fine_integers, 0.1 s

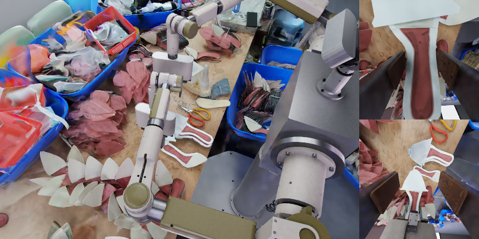R 483 -69 304, -3 14 -99, -98 -22 0, 61. L 464 128 213, -4 20 -98, -100 -3 3, 48. Camera 175 547 1073, 24 -53 -81, -91 -41 0
48272,-6932,30447,-23748,19057,1725,6112,46417,12837,21335,-21570,21065,2509,4818

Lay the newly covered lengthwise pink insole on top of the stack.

48511,-10903,34043,-24261,19120,870,7265,46415,12837,21331,-21570,21066,2510,2549
